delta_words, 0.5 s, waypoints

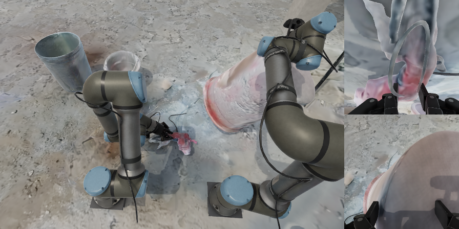R 529 597 807, -4 83 56, 99 12 -10, 88. L 16 1098 587, 66 75 4, -7 1 100, 35. Camera 1195, 2 82 57, 100 -2 0

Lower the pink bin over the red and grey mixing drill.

R right 26 down 3 near 7 tipleft 3 L right 0 close 35
